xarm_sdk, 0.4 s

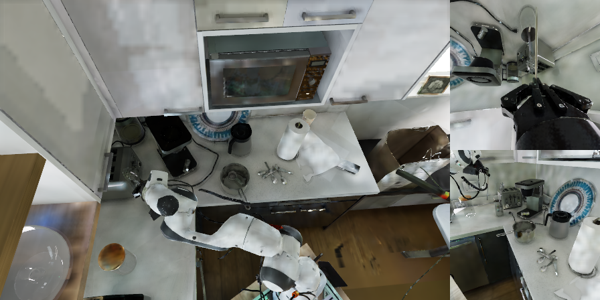R 710 369 413, 74 16 -66, -17 98 5, 5. Camera 115 309 1439, 45 -28 -85, -53 -85 0
arm.set_servo_cartesian([709.7, 368.7, 413.5, 175.8, 48.7, -173.1])
arm.set_gripper_position(48)

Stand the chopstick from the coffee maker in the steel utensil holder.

arm.set_servo_cartesian([718.9, 392.6, 423.9, 179.8, 49.9, -167.3])
arm.set_gripper_position(0)
